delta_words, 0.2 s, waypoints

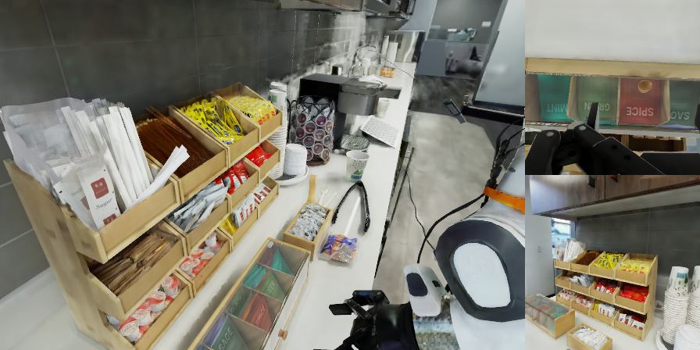R 121 482 314, -68 62 39, -47 5 -88, 89. Camera 571, 1 48 88, 100 -3 0

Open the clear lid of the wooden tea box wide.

R right 7 down 10 near 14 tipnear 3 ccw 2
